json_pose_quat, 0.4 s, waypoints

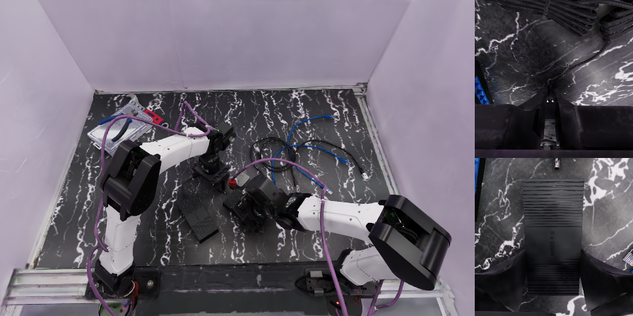R 201 -57 21, 40 47 -78, 76 -65 0, 65. L 292 40 13, -3 2 -100, 74 -67 -4, 7. Camera -117 -14 843, 53 -1 -84, -2 -100 0
{"right": {"position": [0.201, -0.057, 0.021], "rotation": [0.137, -0.857, -0.396, -0.299], "gripper": 0.065}, "left": {"position": [0.292, 0.040, 0.013], "rotation": [0.017, -0.914, -0.406, 0.010], "gripper": 0.007}}

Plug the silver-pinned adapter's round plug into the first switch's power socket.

{"right": {"position": [0.187, -0.074, 0.001], "rotation": [0.114, -0.872, -0.400, -0.257], "gripper": 0.040}, "left": {"position": [0.291, 0.036, 0.023], "rotation": [0.006, -0.911, -0.413, 0.004], "gripper": 0.000}}
